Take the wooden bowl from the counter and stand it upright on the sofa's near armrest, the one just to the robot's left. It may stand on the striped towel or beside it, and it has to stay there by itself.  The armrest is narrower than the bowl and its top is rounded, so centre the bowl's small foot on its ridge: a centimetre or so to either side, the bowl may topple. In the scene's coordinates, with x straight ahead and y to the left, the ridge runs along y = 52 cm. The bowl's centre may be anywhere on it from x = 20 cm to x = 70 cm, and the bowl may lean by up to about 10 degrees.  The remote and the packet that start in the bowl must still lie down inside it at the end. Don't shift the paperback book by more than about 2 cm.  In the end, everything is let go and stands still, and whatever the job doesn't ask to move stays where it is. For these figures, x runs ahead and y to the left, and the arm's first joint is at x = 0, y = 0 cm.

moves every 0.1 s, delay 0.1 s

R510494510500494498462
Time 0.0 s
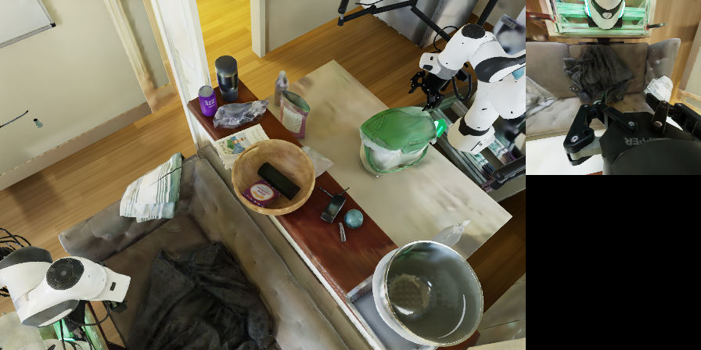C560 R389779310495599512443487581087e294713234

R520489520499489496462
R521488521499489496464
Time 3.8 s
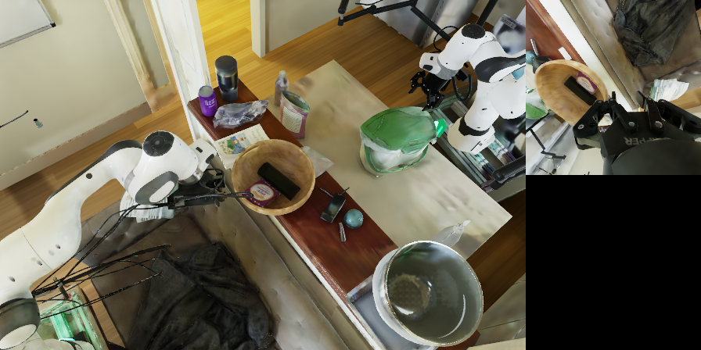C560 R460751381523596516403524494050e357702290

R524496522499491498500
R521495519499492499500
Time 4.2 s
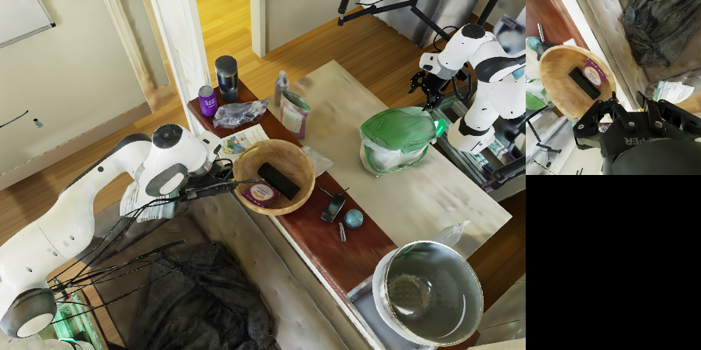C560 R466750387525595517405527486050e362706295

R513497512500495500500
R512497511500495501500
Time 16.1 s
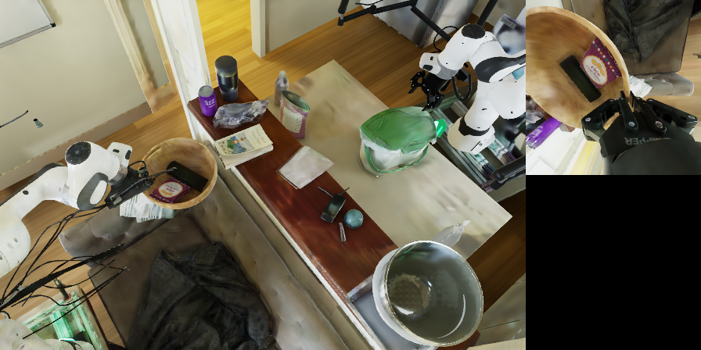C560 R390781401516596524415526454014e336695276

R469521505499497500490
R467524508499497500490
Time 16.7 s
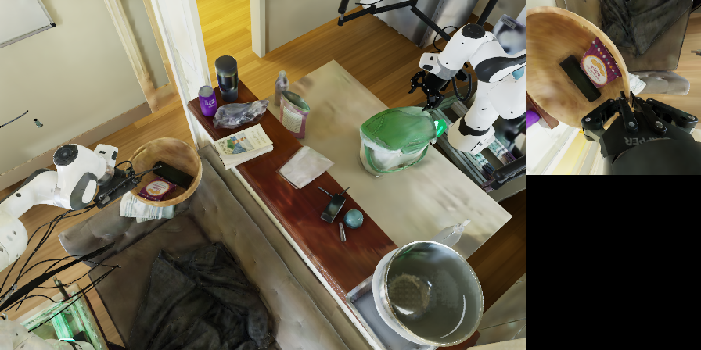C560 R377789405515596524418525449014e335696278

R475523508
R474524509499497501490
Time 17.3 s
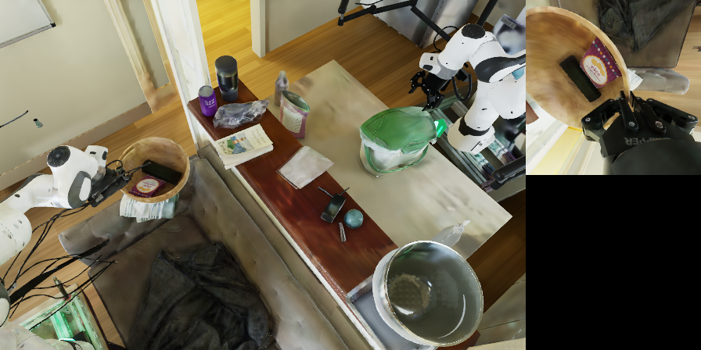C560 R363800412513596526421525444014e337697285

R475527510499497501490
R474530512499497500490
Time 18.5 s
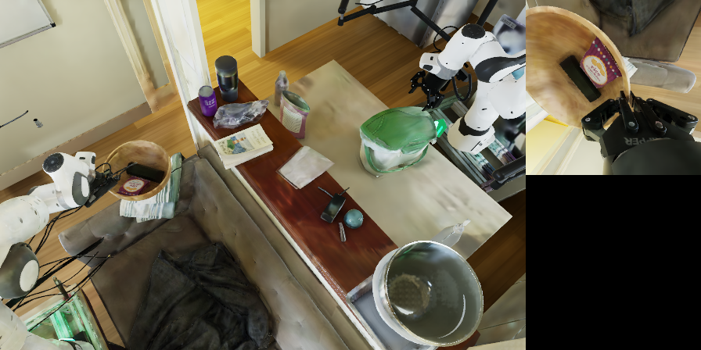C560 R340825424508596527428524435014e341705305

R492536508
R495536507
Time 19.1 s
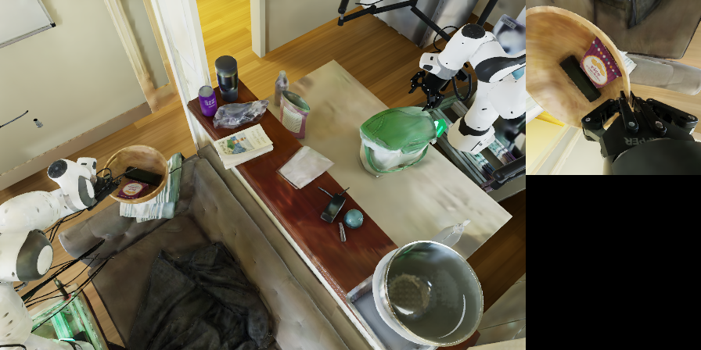C560 R334840427507596527428524435014e342712315

R506515500498502498490
R506512499498502498490
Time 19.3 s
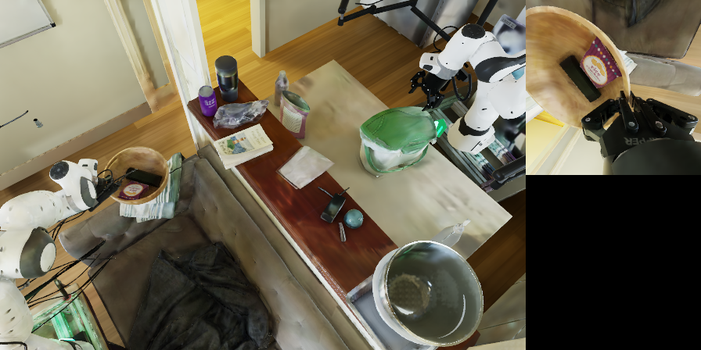C560 R334843428507596527428524435014e342713317

R506510499498502498490
R505510498
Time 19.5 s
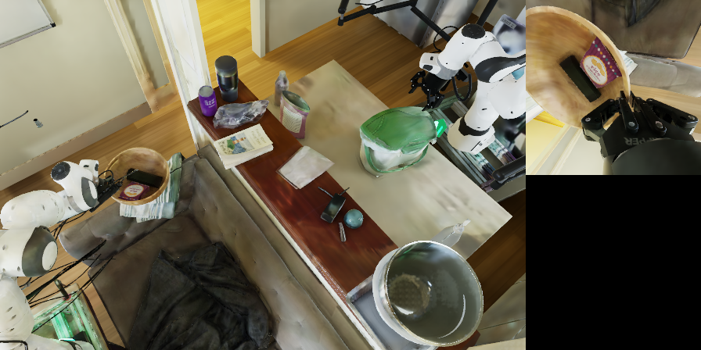C560 R334845428507596527428523435014e342714319

R505510498
R506510497
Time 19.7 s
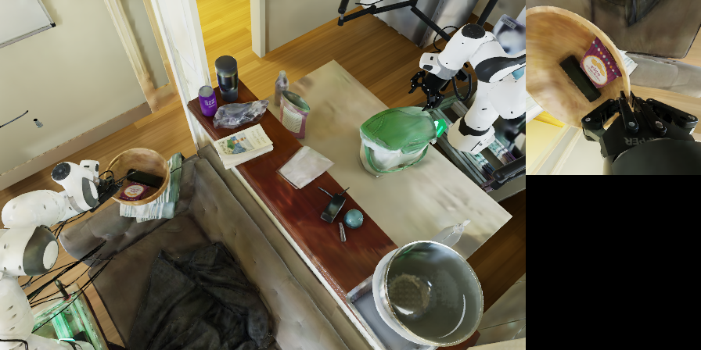C560 R334846428507596527428523435014e342715319

R506507497
R507505497
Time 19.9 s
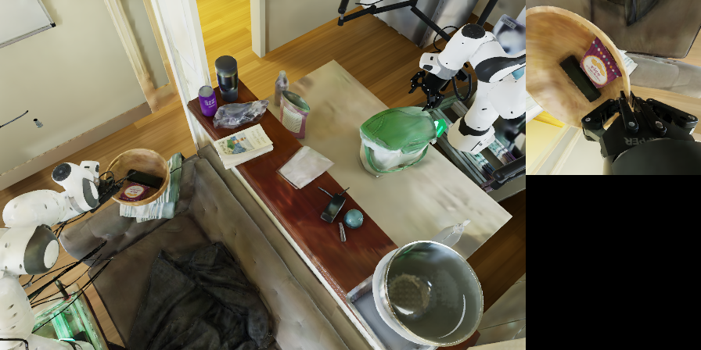C560 R333848428507596527428523435014e342716320

R507502497
R507501497
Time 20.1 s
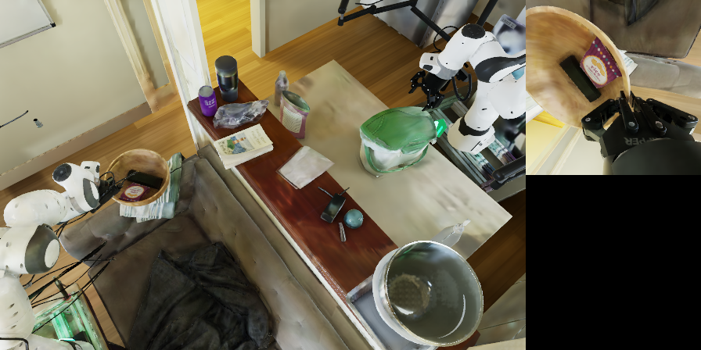C560 R333848428507596527428523435014e342716321

R507500497
R507501496
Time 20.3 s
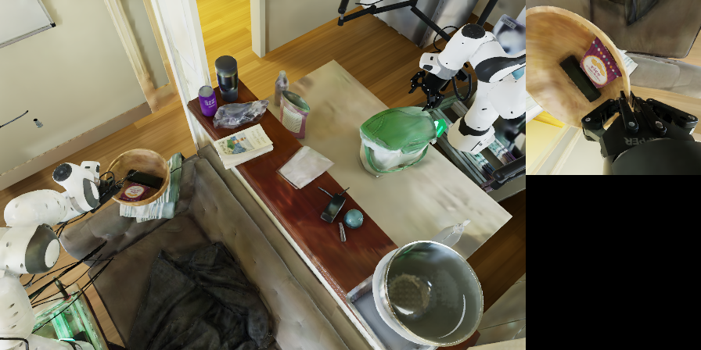C560 R333848428507596527428523435014e342716321

R506501496
R505500496
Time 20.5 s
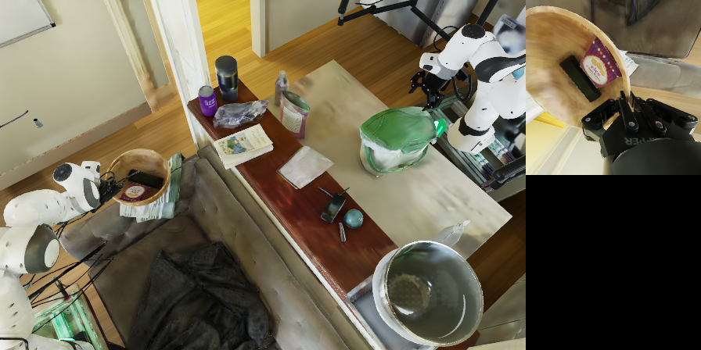C560 R334848428508596527428524435014e342716321

R503500496
R502500496
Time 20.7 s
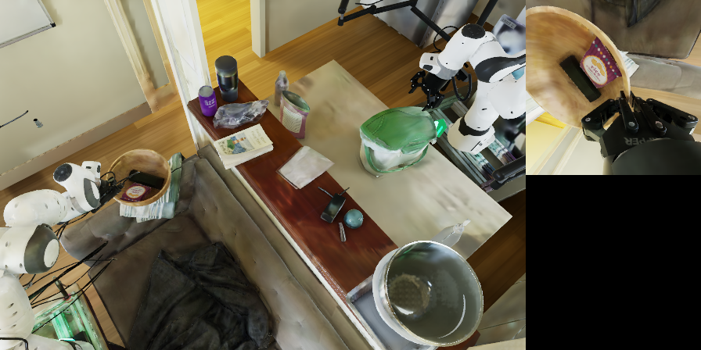C560 R335849428508596527427524436014e342716321

R501499497
R501499498
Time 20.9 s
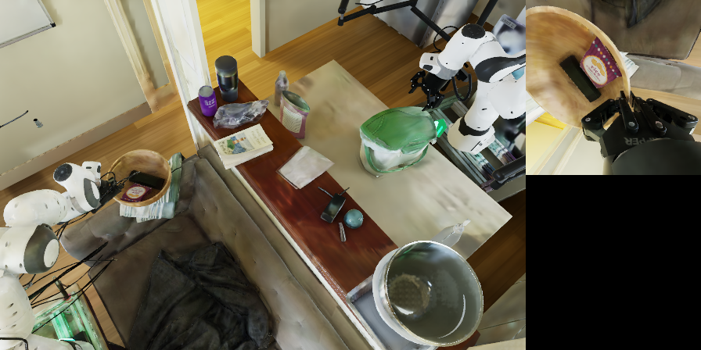C560 R335849428509596526427524435014e342716321

R501498499
R500498499
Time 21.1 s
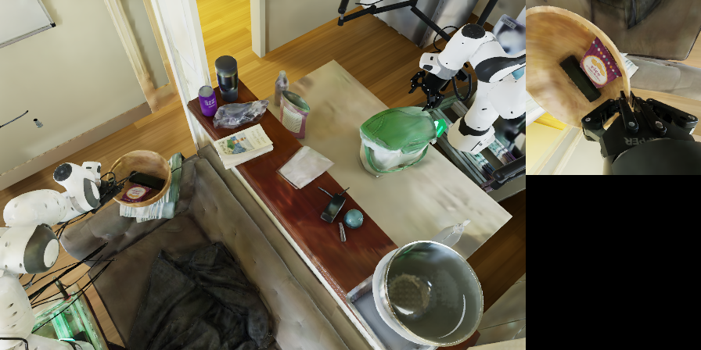C560 R335849428509596525427524435014e342716321

R500498499
R500498499
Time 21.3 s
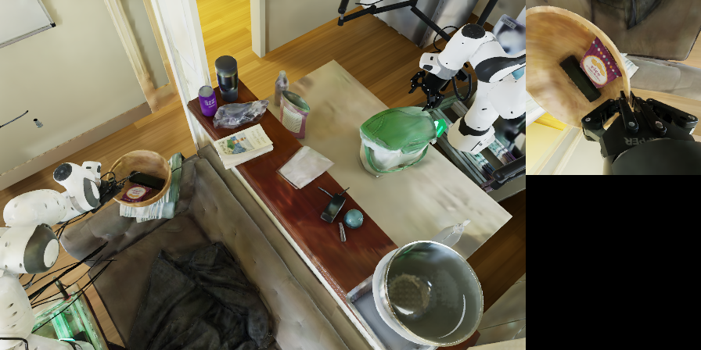C560 R335849428509596525427524435014e342716321

R500498499
R500501499
R500504499
R500506499
R500509499
R500511499
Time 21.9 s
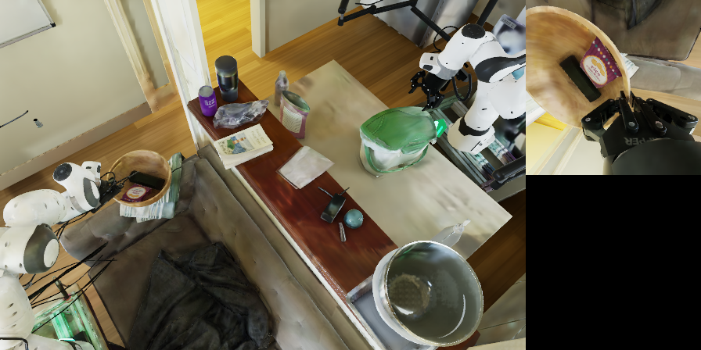C560 R335849428509596525427524435014e342716321

R499513499
R499512499
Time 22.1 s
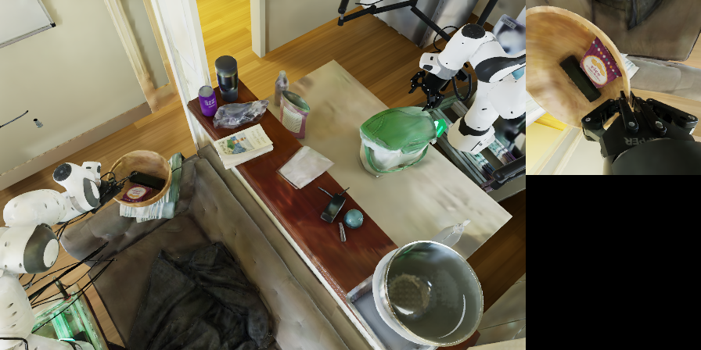C560 R335849428510596525428524435014e341716321

R499510500
R499508501
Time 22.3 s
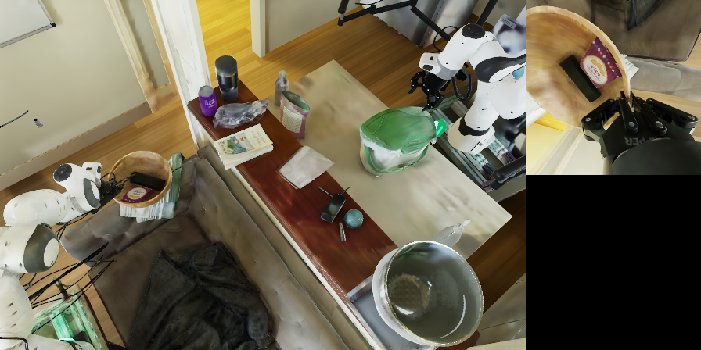C560 R336850427510596525428524435014e341716321

R499507501
R498507501
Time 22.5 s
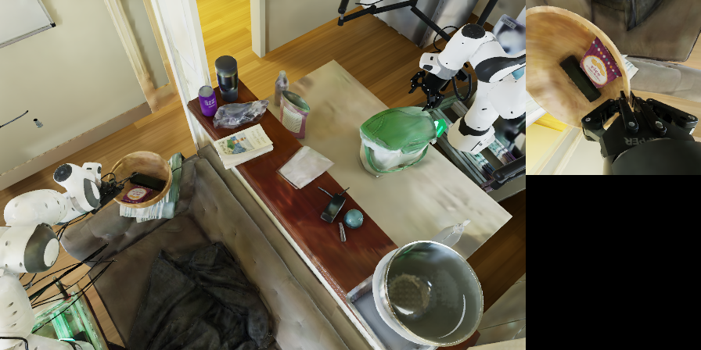C560 R336850427510596524427524435014e341717321

R498506502
R498505502
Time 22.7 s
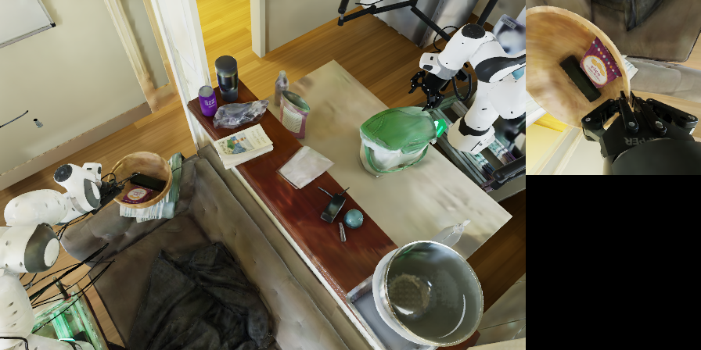C560 R336851427510597524428524435014e341717322

R498504503
R498503502
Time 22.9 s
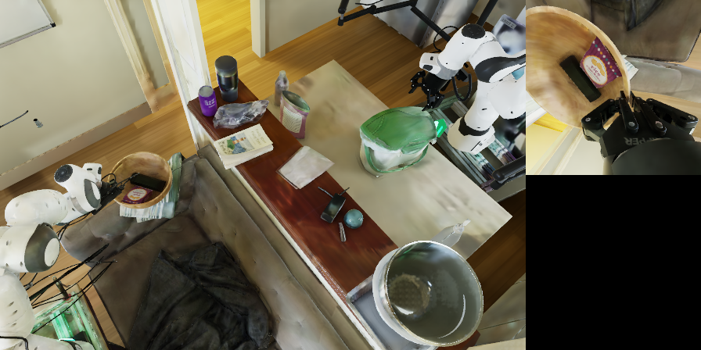C560 R336851427510596524427524435014e341717322

R498503502501499501536
R498502501500499501536
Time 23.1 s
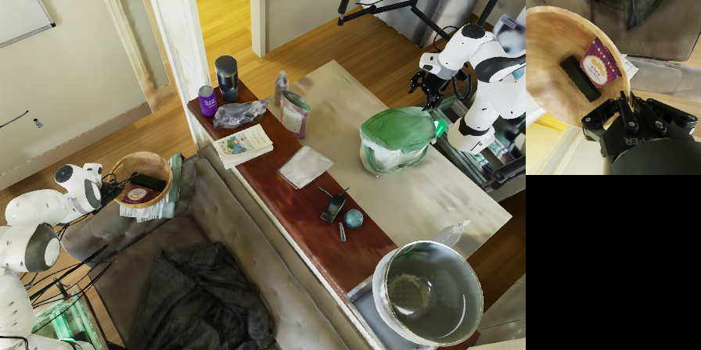C560 R336852427510596525427524436014e342717322

R499502500500500501536
R500506494498500500527
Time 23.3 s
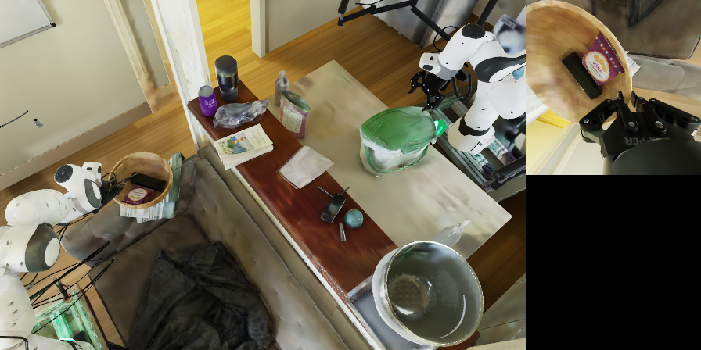C560 R335850429509596527428525436027e342717322

R500509491497500500518
R500509491497500500509
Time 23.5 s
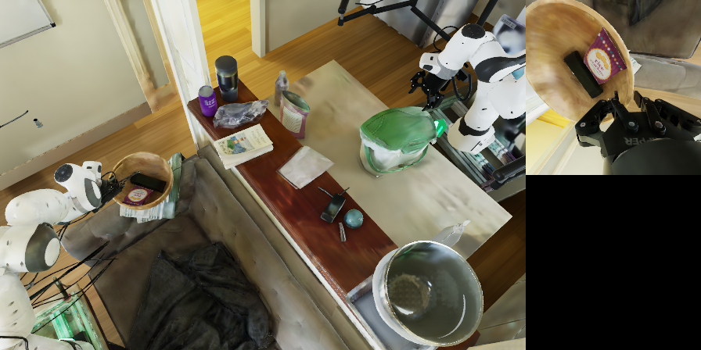C560 R335850430509596528428525436045e342717322

R500508492
R500506494
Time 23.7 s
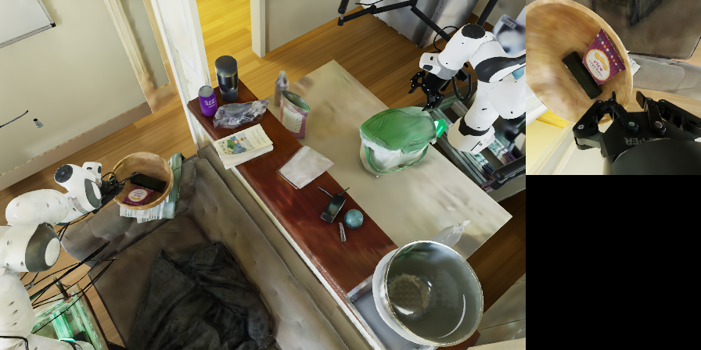C560 R335851429509596527428525435050e342717322

R500503496
R501501498
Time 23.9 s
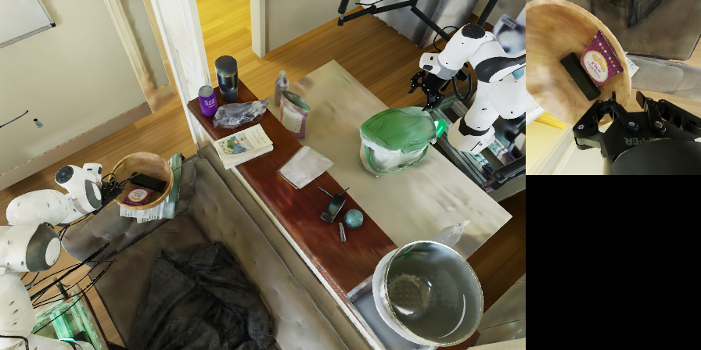C560 R335852428509596526428524435050e342718322

hold
hold
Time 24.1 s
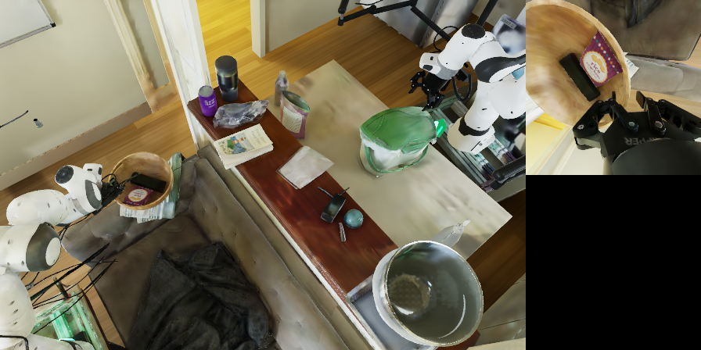C560 R335852428509596526428524435050e342718323

hold
hold
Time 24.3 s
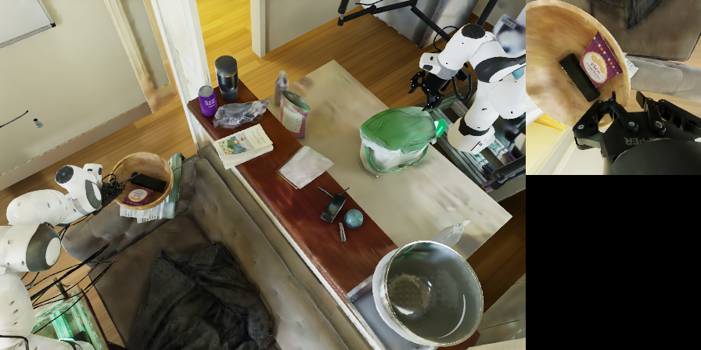C560 R335853427509596525428524435050e342718323

hold
hold
R500498501
R500498501
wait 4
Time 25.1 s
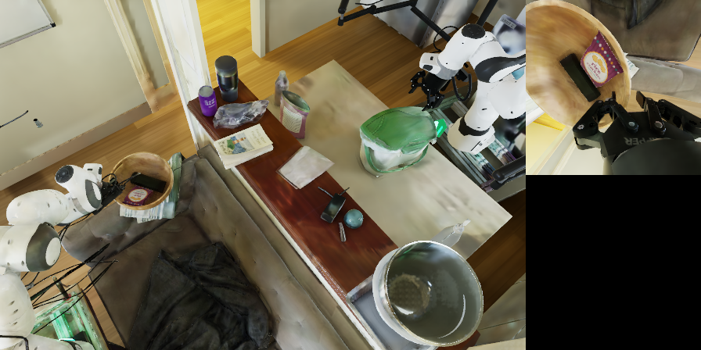C560 R335852428509596525428524435050e342718323

hold
R499490497
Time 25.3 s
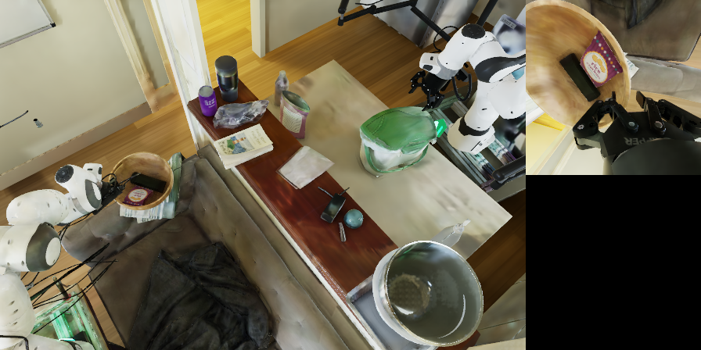C560 R335852428509596525428524435050e342718323

R498480494
R497467490
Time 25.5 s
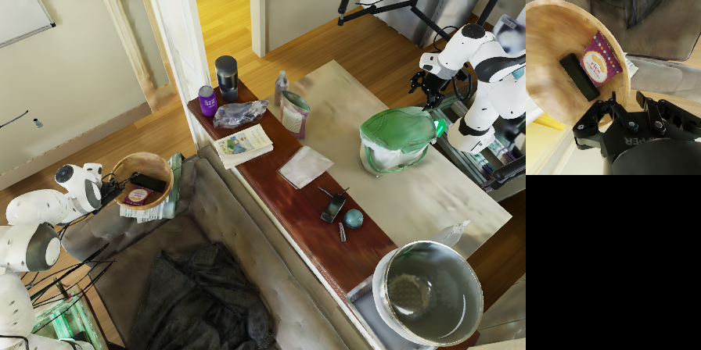C560 R335852428509596525428524435050e342717322

R496457485
R495452479
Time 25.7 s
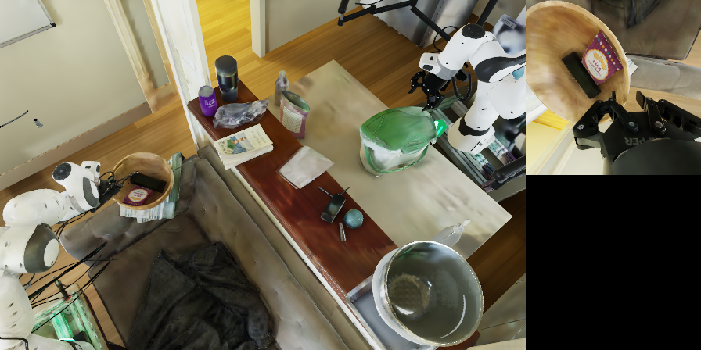C560 R334847428509596525428523435050e341715320

R494451474
R493456472
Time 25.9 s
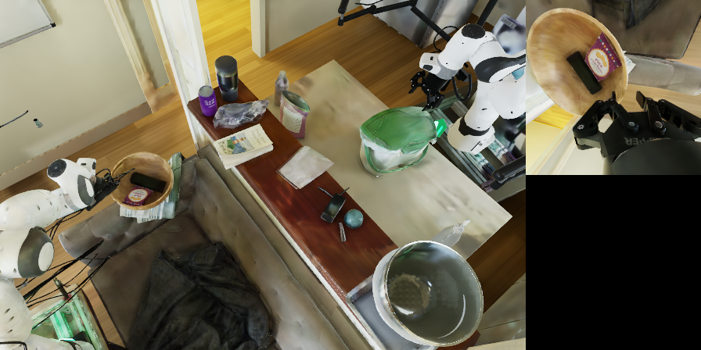C560 R333840427508596525428523435050e341712316

R494461472
R497475478
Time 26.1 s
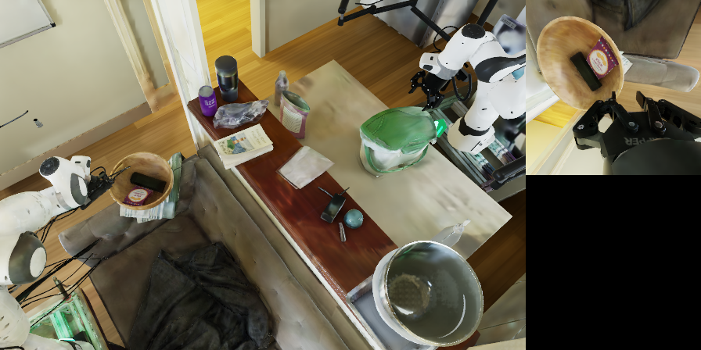C560 R331833424508596525428523435050e340708311

R500487483
R503497488
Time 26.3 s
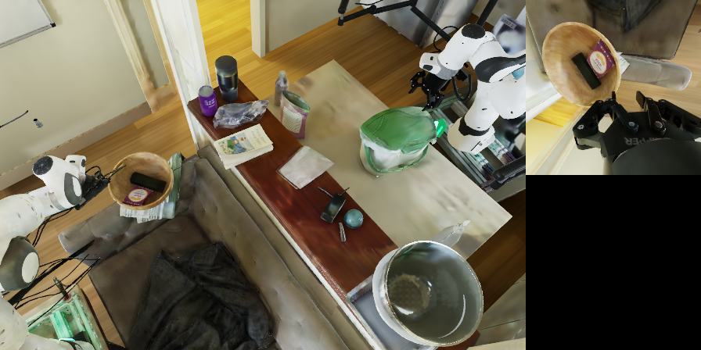C560 R330828421509596525428524435050e338705306

R504502492
R504503494
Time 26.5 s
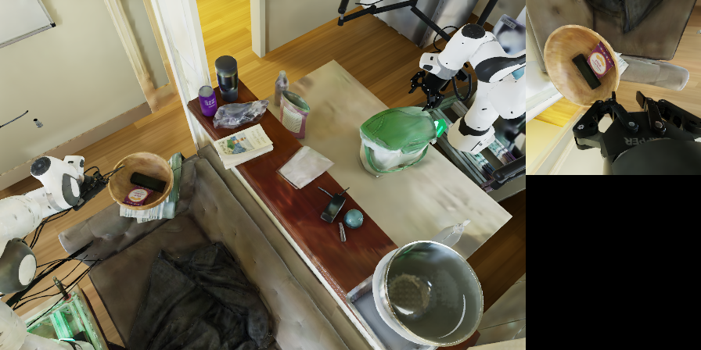C560 R330828421509596525428524435050e338705305

R503501496
R502500497
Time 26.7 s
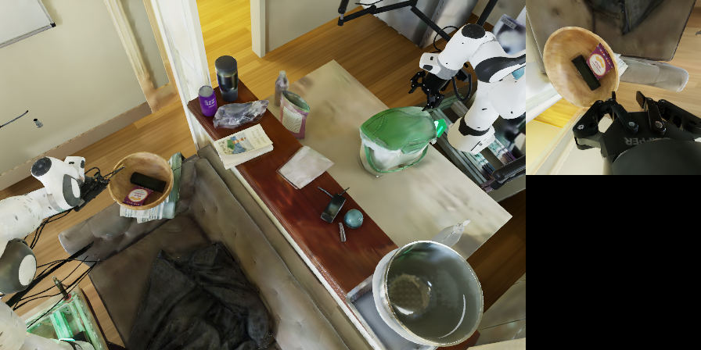C560 R331829420509597524428523435050e338705305

hold
hold
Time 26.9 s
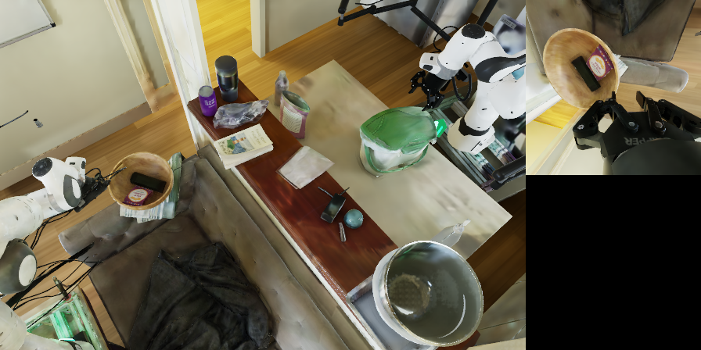C560 R331829419509597524428523435050e338705305

R499498501
R499499501
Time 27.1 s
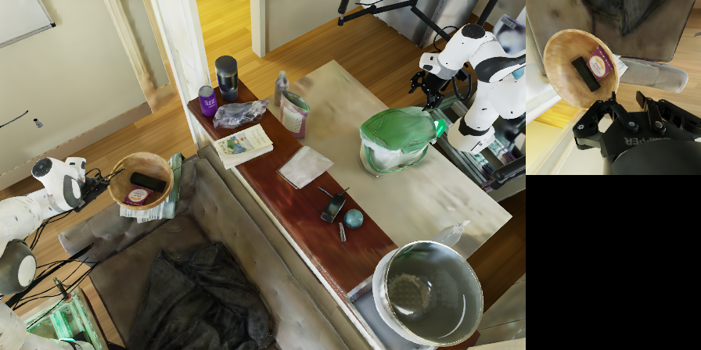C560 R331829419509597524428523435050e338704305

R499500502
R499501502
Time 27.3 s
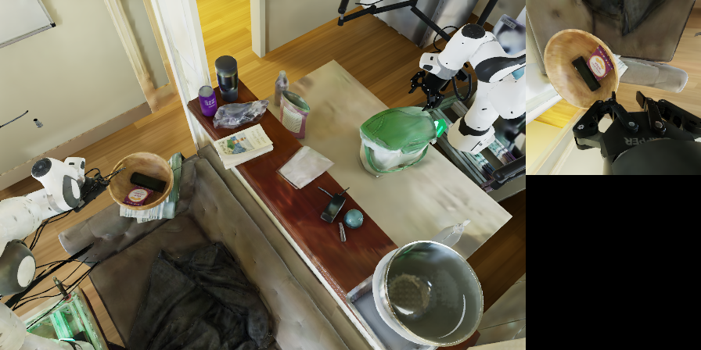C560 R331828419509596525428524435050e338704304

hold
hold
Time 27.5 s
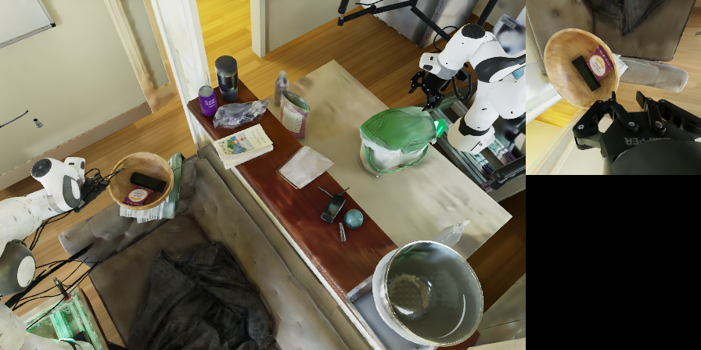C560 R331828419509596525428524435050e338704304

hold
hold
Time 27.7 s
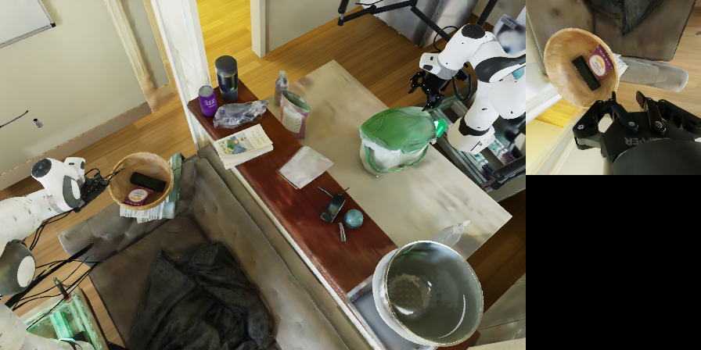C560 R331828419509596525428524435050e338704304

hold
hold
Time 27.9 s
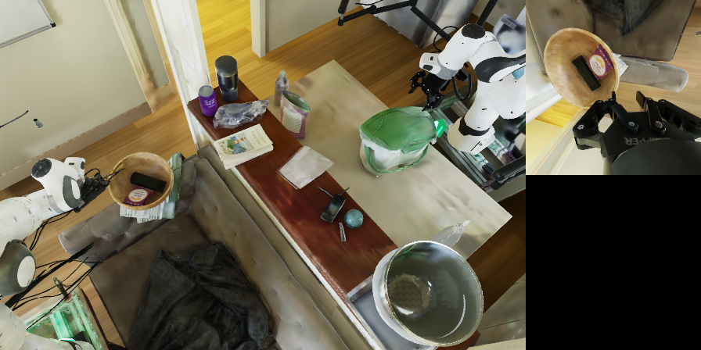C560 R331828419509596525428524435050e338704304

hold
hold
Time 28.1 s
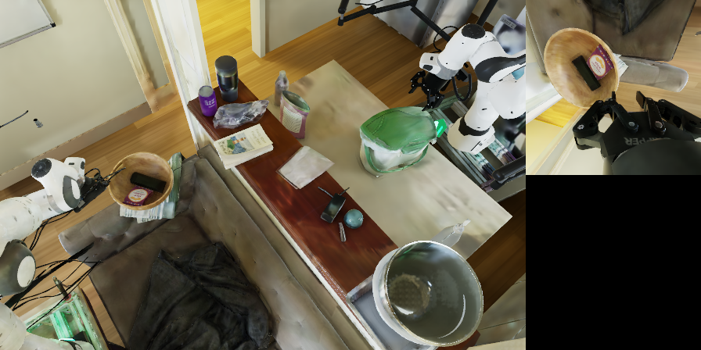C560 R331828419509596525428524435050e338704304

hold
hold
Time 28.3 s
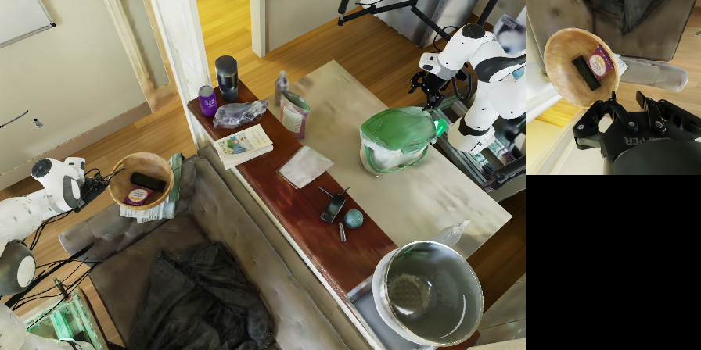C560 R331828419509596525428524435050e338704304

hold
hold
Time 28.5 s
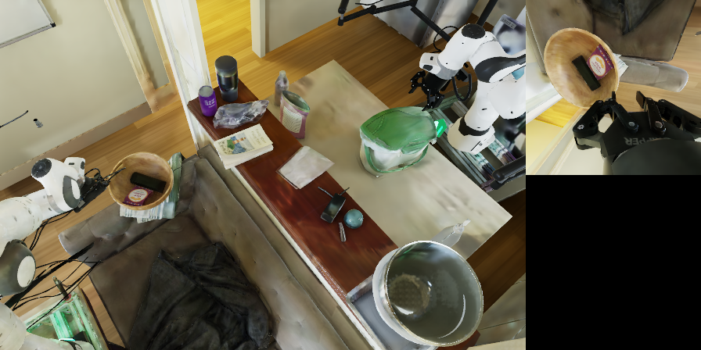C560 R331828419509596525428524435050e338704304

hold
